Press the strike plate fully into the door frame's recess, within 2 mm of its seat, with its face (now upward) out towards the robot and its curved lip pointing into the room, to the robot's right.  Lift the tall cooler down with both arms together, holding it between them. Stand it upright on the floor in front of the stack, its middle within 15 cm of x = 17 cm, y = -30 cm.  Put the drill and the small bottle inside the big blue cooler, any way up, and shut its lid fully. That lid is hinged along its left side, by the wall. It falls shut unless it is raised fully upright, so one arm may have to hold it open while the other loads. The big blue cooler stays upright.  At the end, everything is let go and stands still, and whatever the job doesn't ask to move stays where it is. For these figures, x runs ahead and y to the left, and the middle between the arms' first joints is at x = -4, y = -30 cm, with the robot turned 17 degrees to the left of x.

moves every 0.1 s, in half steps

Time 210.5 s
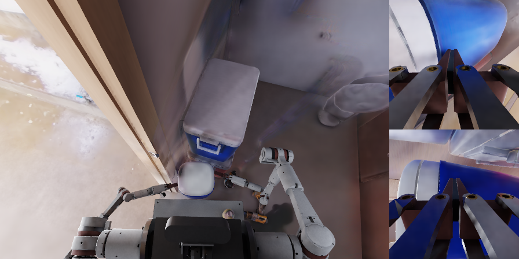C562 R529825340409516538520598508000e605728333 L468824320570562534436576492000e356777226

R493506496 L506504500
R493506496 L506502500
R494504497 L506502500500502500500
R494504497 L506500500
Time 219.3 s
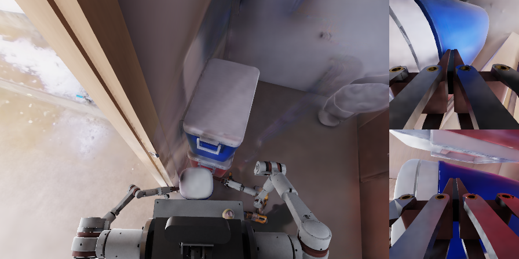C562 R529854339411523540529595509000e602750323 L468853320558577525421561496000e365783234

R494518497 L507514504
R494520497500500500500 L507516504499500501500
R497524497501500499500 L506520503499502504500
R496524496 L507520501499502504500
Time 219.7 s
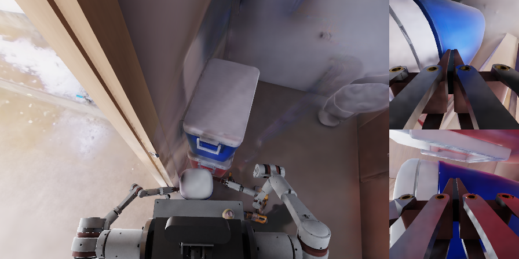C562 R529860339412524540530595510000e602754321 L468858320555580523418557496000e367784236

R494518497500500500500 L507516501500500503500
R494520497499502499500 L507516501500500503500
R496524499 L507520501499502504500
R497524497501500499500 L507522501499502504500
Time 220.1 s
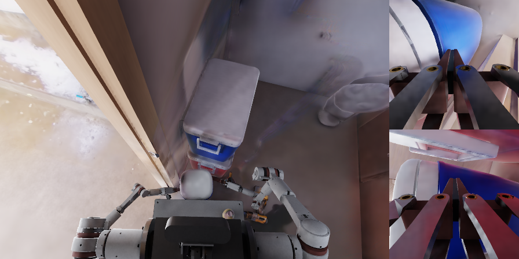C562 R529865339413526541532594510000e602757318 L468863320552582522416554497000e369785237

R496520496 L507516504
R505508491499502501500 L514506505500496500500
R517500488499506501500 L523498505500492497500
R511500491 L517494502500494497500
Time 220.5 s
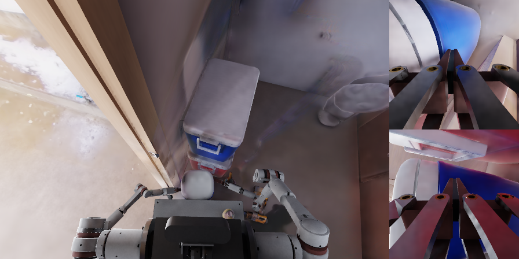C562 R531867338414526543533594509000e603760316 L470866320551583523415553495000e372787237

R510500490500504503500 L517496502500494497500
R517500488500506503500 L524496506500492497500
R511500491 L517496502500494497500
R508500491499502501500 L517496502501494496500
